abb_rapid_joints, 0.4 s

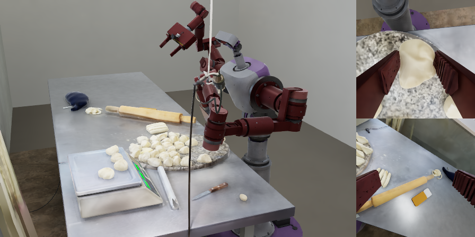R joints 138 19 -38 -117 119 102 15, 261 -469 414, 77 3 -63, 32 -88 35, 92. L joints -29 83 -9 -112 -121 92 79, 190 89 91, -37 4 -93, 11 99 0, 42. Camera 978 1677 827, -32 -88 -34, -94 34 0
T_ROB_R: MoveAbsJ [137.9,19.3,-37.8,-117.5,118.9,101.9,15.0], vmax, fine, tool0;
T_ROB_R: g_MoveTo 92.0;
T_ROB_L: MoveAbsJ [-29.1,83.0,-8.6,-111.9,-121.0,92.3,79.0], vmax, fine, tool0;
T_ROB_L: g_MoveTo 41.8;

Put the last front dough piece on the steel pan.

T_ROB_L: MoveAbsJ [-29.4,83.0,-9.0,-111.2,-120.8,92.6,78.4], vmax, fine, tool0;
T_ROB_L: g_MoveTo 40.1;
